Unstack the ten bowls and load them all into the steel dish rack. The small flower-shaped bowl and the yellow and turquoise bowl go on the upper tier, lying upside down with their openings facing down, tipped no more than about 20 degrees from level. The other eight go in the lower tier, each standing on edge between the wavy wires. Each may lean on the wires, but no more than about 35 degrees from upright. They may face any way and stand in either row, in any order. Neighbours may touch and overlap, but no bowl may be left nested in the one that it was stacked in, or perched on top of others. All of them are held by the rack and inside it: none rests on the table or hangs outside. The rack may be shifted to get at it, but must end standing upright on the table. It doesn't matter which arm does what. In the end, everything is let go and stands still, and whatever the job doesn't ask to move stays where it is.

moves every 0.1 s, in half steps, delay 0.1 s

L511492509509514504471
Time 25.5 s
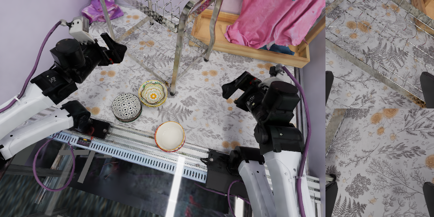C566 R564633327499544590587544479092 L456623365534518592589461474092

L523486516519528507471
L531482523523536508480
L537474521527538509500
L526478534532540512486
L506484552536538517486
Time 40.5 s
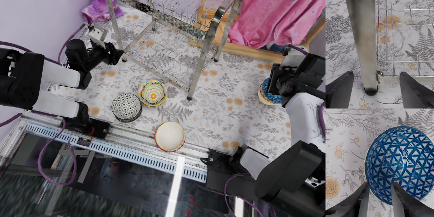C566 R605641339526563574597483481025 L451647387554515583584499445049

R481552528497500505500
R483542513497500505500
R484536502496502507500
R486530494498502507500
R487530499500502506500
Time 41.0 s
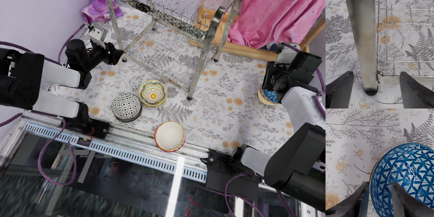C566 R604645344525562574597482482025 L451647387554515583584499445049

R488536503501502504500
R490544503
R489550499497500505500
R488546495496500507500
R487544491496500507500
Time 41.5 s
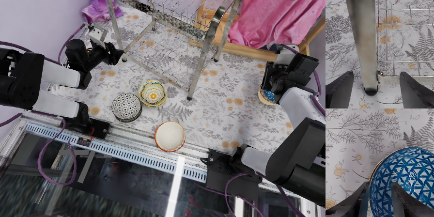C566 R605647346526560575597482481025 L451647387554515583584499445049

R487542489494500508500
R484546488494500508500
R484548486492500508500
R484544486492500508500
R484536486494500508500
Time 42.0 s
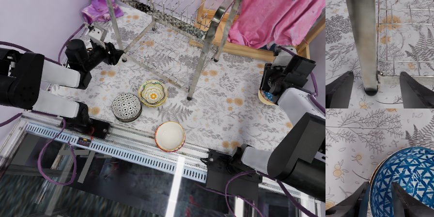C566 R605650346525561575597482482025 L451647387554515583584499445049

R484530488493500506500
R484530488495500505500
R484530486493500506500
R484530486493500506500
R484526488493500506500
R490518492497500505500
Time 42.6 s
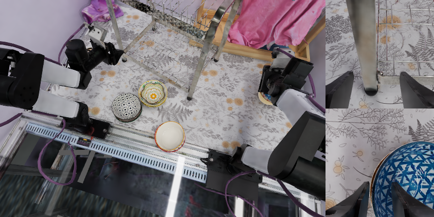C566 R605653345525562574597483482025 L451647387554515583584499445049

R495510495
R496506499
hold
R499498502
R499496502
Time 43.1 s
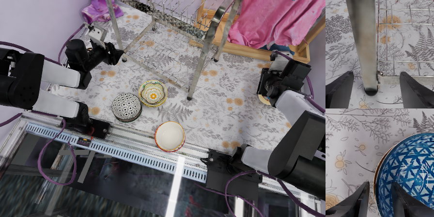C566 R604655344524564573597485481025 L451647387554515583584499445049

R499496502
R499496502
R499496502
R499498502
R499498502
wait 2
R498498501500500500476
R498498501500500500476
R498498501500500500485
R504498499
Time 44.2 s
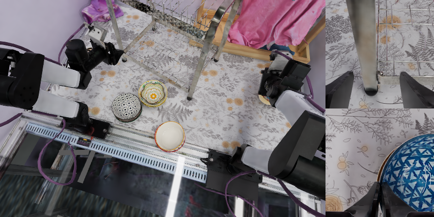C566 R603654344523564573597485482004 L451647387554515583584499445049

R504498499
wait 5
R501496498498500501497
R498494494496500501497
R497484490495500504497
R496474486493500504497
R502444493496500501497
R509414502503500497497
R511418509507500496497
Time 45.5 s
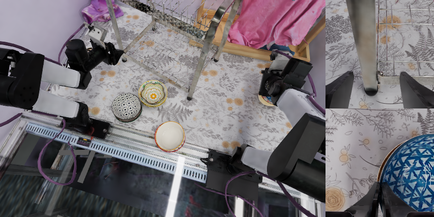C566 R602653342522567571597487482004 L451647387554515583584499445049

R509436510509500495497
R506462507507500496497
R505478503
R506476507505500496497
R508472508507500496497
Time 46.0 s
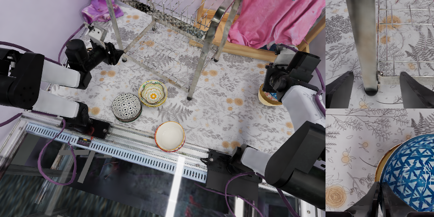C566 R603647343522567571597486482004 L451647387554515583584499445049

R508472508507500496497
R509474510507500496497
R506478509507500496497
R505488505
R502496501
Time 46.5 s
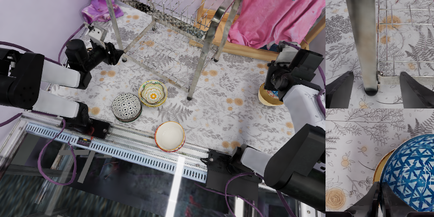C566 R603644344523564573597485482004 L451647387554515583584499445049

hold
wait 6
R486482494495484495497 L502510479497508505494
R469464484489470491497 L506520455494516510494
R452456476488456485497 L517520435500526516488
R440456469486450481497 L530528419502534522492
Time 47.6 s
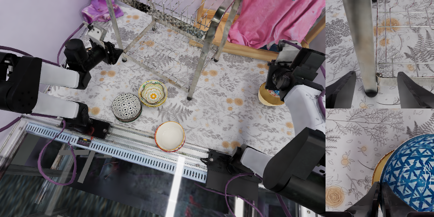C566 R602641343521564574598482487004 L451644386556513582583502444043

R425478462485446481497 L541540414502540529488
R418498456481444482497 L552544415502544531493
R411512454479442485497 L556544416505548532489
R410520450479440485497 L556550418503548532493
R409528448479442485497 L554554419503546532495
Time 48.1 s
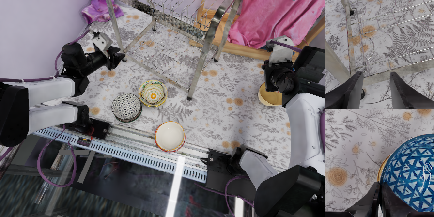C566 R593632338510562578594468514004 L459641376571511570567521429027

R408538444477442485497 L554554419503546532500
R409550440474442487497 L553550419505546532500
R412556437472442487497 L549548420505546532500
R416556436474442487497 L547542421507548531500
R416556436474442487497 L547534423508548531500
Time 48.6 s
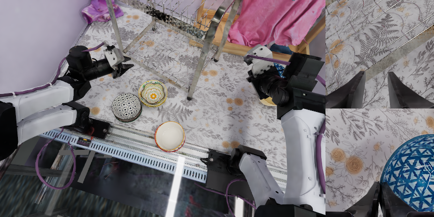C566 R579630331493564576580457543004 L469643363585517550542537417024

R418554433475442486497 L548522425510548530500
R419552433475442486497 L546514427512548530500
R425554431475442486497 L544512426512548530500
R427554431473444485497 L540516427512548530500
R431554430473444485497 L535516424512548530500
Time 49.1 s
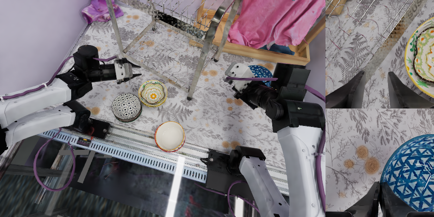C566 R567632323478568570556450566004 L479641352593526528511552415024

R433554429473444485497 L533514425512548530500
R443552428475446484497 L531508423512548530500
R447550427476446482497 L531504423512548530500
R447550427476446482497 L528506422513548532500
R449550427476444482497 L524510423513548532500
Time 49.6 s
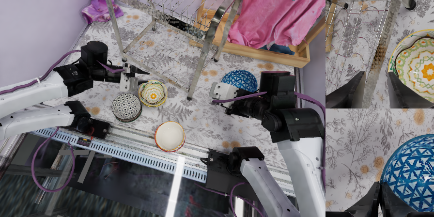C566 R556633314464573559527448581004 L488635340594534506482563425024

R454550430476446480497 L520514422513546534500
R461548434476448480497 L517514425515544531500
R460548438477446477497 L517512425517544531500
R463542442479446477497 L518508429519544530500
R461540448481446476497 L523502432520544528500
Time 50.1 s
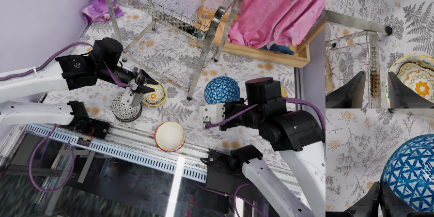C566 R546635306453577544494448585004 L495631327587546484454568443024

R463538454483446476497 L527496432519542526500
R468532465485452477497 L529510432517538524500
R474526474488460480497 L526526435513534523500
R480520481491468482497 L522540442508528523500
R486514485492474486497 L515542455506520521500
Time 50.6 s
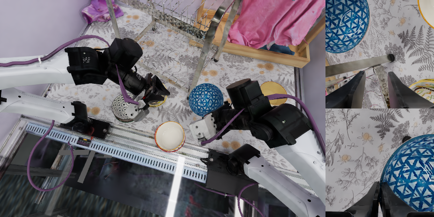C566 R538639301450582526464453580004 L504627314577556470436569466024

R488510487494478487497 L511532464503516518500
R487512489492480486497 L504522476501510512500
R482514488492478486497 L498520486499506511500
R481514491490478486497 L492520492499504511500
R483514492490480486497 L492520492499504511500
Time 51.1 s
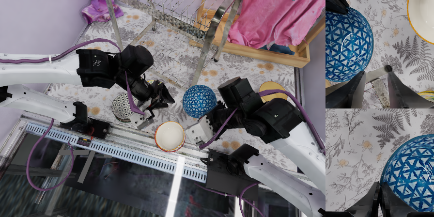C566 R535640301451585519452455576004 L507629310572560466431567473024

R485512492492482488497 L492520492499504511500
R483510492493482489497 L492520492497502511500
R485512490493482489497 L494520491496502509500
R492508492494488491497 L494514493498502507500
R495508491494490491497 L496506495
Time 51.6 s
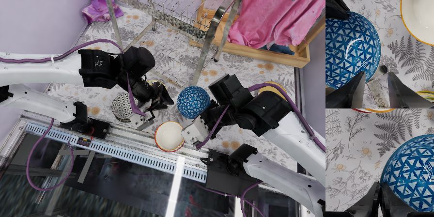C566 R532641301453587513444459572004 L506631309570563465429565473024

R499508490494494493497 L497502497
R501508487494494493497
R501510487494494493497
R501510487494494491497
R503510487494496493497
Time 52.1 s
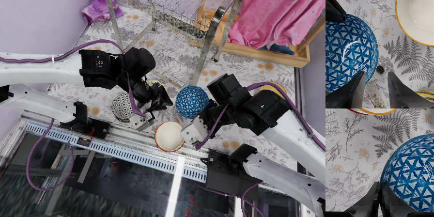C566 R531641301453587512442459571004 L506632309569564465427563473024

R506508490494498493497
R508506492495500495497
R508504492495500495497
R507504494
R505502496
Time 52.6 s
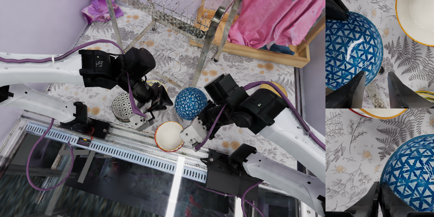C566 R531642300455589510440462570004 L506631309569564465427563473024

R504502499
hold
hold
hold
L521504492500498492500
L541508485499496488500
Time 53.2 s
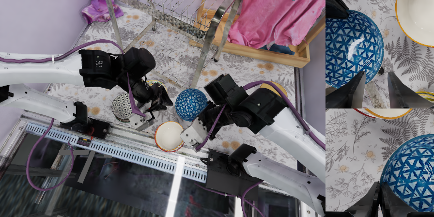C566 R531642300456589508439463570004 L506631308569563465428564474024

L544532480498498492500
L531558485496496501500
L515572494496492509500
L506560498496492509500
L502538501498492507500
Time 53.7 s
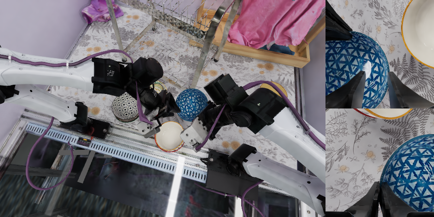C566 R531642300456589508439463570004 L512635304569561461429566475024

L498526507499490504500
L501528512499490502500
L508532514498492501500
L509540516499492502500
L507546517499492504500
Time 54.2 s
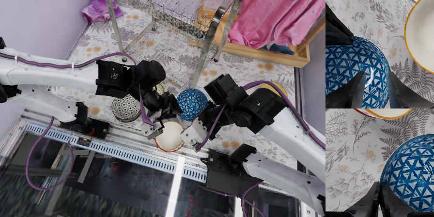C566 R531642300456589508439463570004 L514636303570559461430567475024

L502542514500494506500
L498540515500494506500
L497538518500492506500
L495540520500492506500
L493538519500492506500
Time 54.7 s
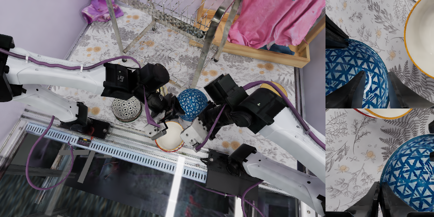C566 R531642300456589508439463570004 L516640304570560461429566475024

L490536517500492506500
L490530515500494506500
L489528513500494506500
L489528513500494506500
L489528513500494506475
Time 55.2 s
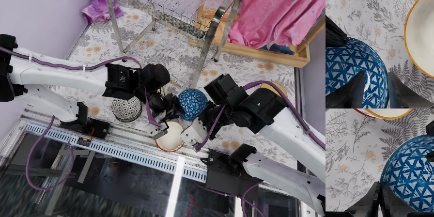C566 R531642300456589508439463570004 L517641304570560461429566474024

L491524511500494506475
L494516508499496504485
R495498497 L498506509
R495498497 L498506509
R495498497 L498506507
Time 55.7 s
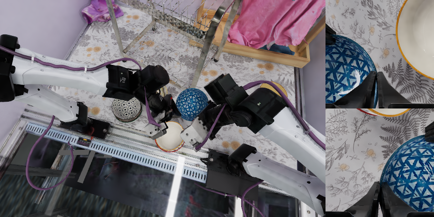C566 R532642300457590509440464571004 L516643305569561461428564474003

R495498497 L498506507
R495498497 L498506507
R495498497 L498506507
R498498499 L498506507
L497504505
L497504505
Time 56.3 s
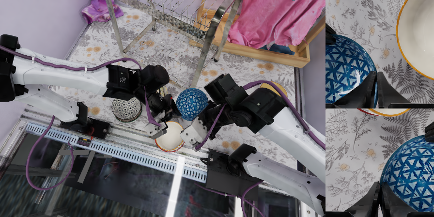C566 R532642300457590509440464571004 L516643305569561461428564473003

R495498497 L497504505
R495498497 L497504505
R498498499 L497504503
L499504502
L499504502
L499504502
L499504502
L499504502
R498498499501500502521 L499504502
R498498499501500502521 L499504502
R498500499501500502519
R509508502500502494500 L508480483499508490500
R516518500497504488500 L523454477499512480500
R518520497497504488500 L525450479498512478500
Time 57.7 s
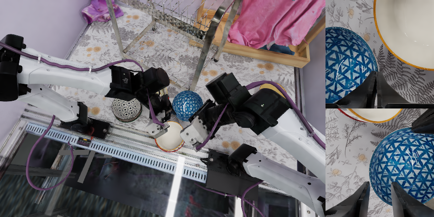C566 R529639300451587510441459569024 L512650309565569467424557469001

R516518498497504488500 L524452481499512480499
R520512490497506488500 L520458482499512482499
R521508484492508488500 L517468485498508486499
R523492465491508488500 L512478491500506492499
R524474452489506489500 L509488495501504496499
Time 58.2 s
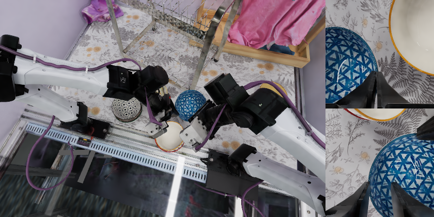C566 R530641300454588509440462570024 L514646307569563464427562470001

R523442454494506493500 L505486496493498496499
R521418463498506499500 L503480495482492497499
R523410471500508500500 L502476493474488495499
R522432475498508499500 L498478494474488497499
R529456486498524501500 L491480496464482497499
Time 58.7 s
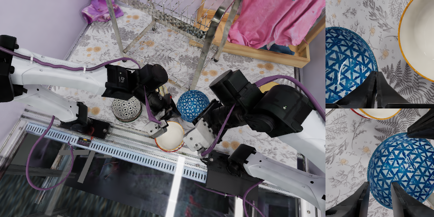C566 R531627295453588510439460569024 L516642305571557460430564467001

R536474496497540503500 L482484501456478500499
R536480511503552510500 L473488507446474500499
R531476523509556516500 L469490508442472501499
R529480529512560522500 L470492510440472502499
R525486539513562523500 L474492509438474502499
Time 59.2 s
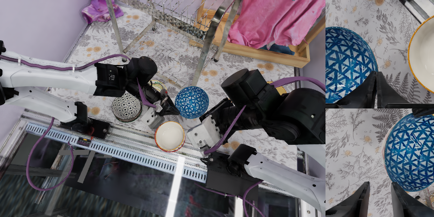C566 R535622294452585520454456577024 L513635304579543456439557446001

R528498542513566523500 L476490511438476502499
R529506546511566524500 L477490515440476502499
R532506547511566524500 L478490517440476502499
R532504547513566525500 L476490519440476502499
R532502547516564527500 L477490523440476502499
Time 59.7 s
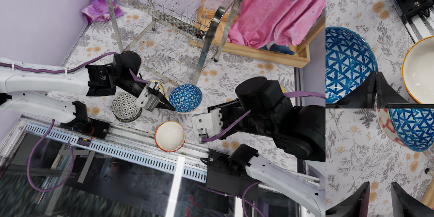C566 R539622298452577542487446583024 L509631307586526456449538423001

R531502545516562527500 L478492525438478502499
R535500544516562529500 L480492526438478502499
R537498544516564529500 L481492528438478502499
R539498543517564531500 L481490530438478502499
R538498541519564530500 L480490534438476502499
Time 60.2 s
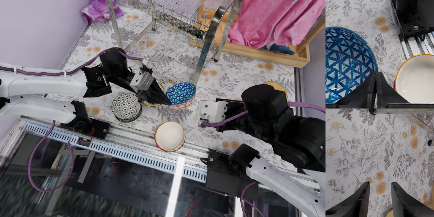C566 R544624303459568561519441579024 L506627311591511461460512409001

R541498543519564530500 L481488538438476500499
R543498542519564530500 L482490540438476500499
R542496538519560530500 L484492542440478500499
R539494535520556528500 L488498541445478503499
R533492530519548526500 L492506538449480504499
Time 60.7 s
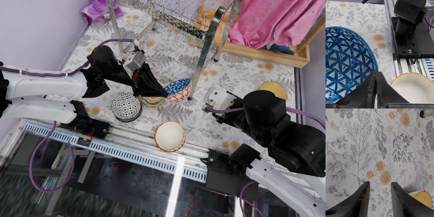C566 R550625308472559576549441564024 L503621316595497469469486406001

R526492526516538521500 L493514529460484507499
R521492523513532517500 L495520528462484506499
R522492521513532517500 L496524532463482508499
R524494520513532517500 L495526536463482508499
R526496520513534517500 L494526539461480509499
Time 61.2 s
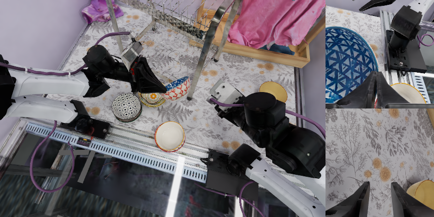C566 R553625311480553582563443553024 L502618319596490473471473408001

R526496520515532517500 L494524539463480508499
R519494518512526513500 L496526532469482507499
R516494514511520511500 L500528529473484507499
R512492513511516509500 L501532527477484508499
R512492513508514508500 L501532527480484510499
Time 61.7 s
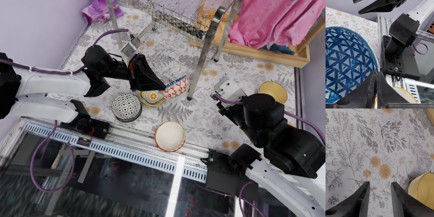C566 R555626312485550585570444545024 L502618320596487475473465411001

R509494512508514506500 L499532527480484510499
R509494512508514506500 L499532527480482510499
R507496511505510505500 L501530525484484509499
R504498507505506503500 L503520520489488505499
R501496504 L503508512495492504499
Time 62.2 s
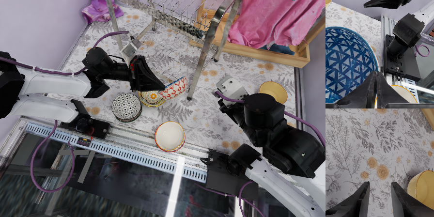C566 R556625313488548587573445540024 L501621322598489481478458412001

L502502506
hold
hold
L498498494
L498498494
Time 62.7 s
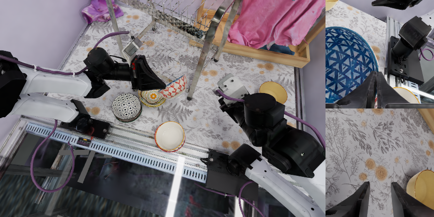C566 R557625314490546588574445538024 L502622324598490485482455412001

L498498494
L499500496
L499500496
hold
hold
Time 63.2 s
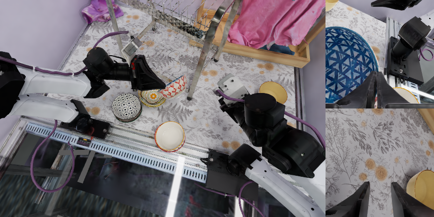C566 R557625314490546588575445538024 L501622324598490485482455412001

hold
hold
R513504503502514508500 L497498511485496498499
R525508508506528513500 L493496527470492496499
R534510511512540520500 L489492542457486495499
R540510516515548523500 L489490551448482493499
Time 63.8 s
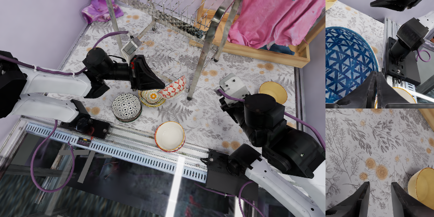C566 R558626314493545589577446534024 L501622325599489487483451415001

R544506517518552526500 L492480554445482490499
R545500519520554528500 L495476559445482488499
R546500516522554527500 L501478570441482489499
R545500515522554529500 L505478579441480487499
R545502513522554527500 L517472591442480487499
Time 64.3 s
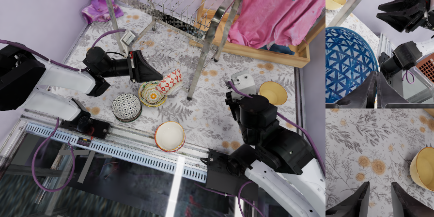C566 R564628317512539591589456507024 L499623335599488501491426433001

R545502513522554527500 L526464601446480486499
R534500509518542520500 L523458583463484485499
R531504508515538519500 L527462584467486486499
R531506506515536517500 L531474583468488488499
R533508506515536517500 L537482589466488491499
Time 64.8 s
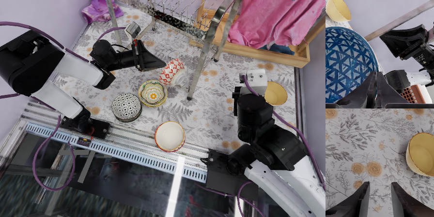C566 R570628318530532590593469481024 L503623348598488513495411454001

R533510506512536515500 L545488596467486492499
R533508506512536515500 L548494593467488494499
R533510506514536515500 L557500594468490496499
R526508503511530511500 L541504574473490499499
R527510501511530511500 L542508571473492501499
